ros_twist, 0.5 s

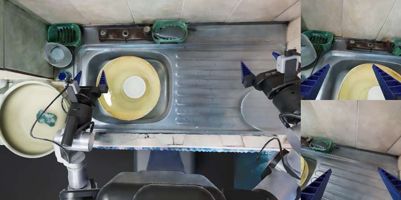R 438 -315 367, 79 23 -57, 28 -96 -1, 103. L 416 283 247, 92 -6 -40, -1 -99 13, 97. Camera 297 -7 1033, 1 7 -100, 0 -100 -7

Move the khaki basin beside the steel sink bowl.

right_twist: {linear: {x: 0.000, y: 0.000, z: 0.000}, angular: {x: 0.00, y: 0.00, z: 0.00}}
right_gripper: {position: 0.103}
left_twist: {linear: {x: -0.040, y: 0.088, z: 0.034}, angular: {x: -0.16, y: 0.15, z: 0.20}}
left_gripper: {position: 0.091}
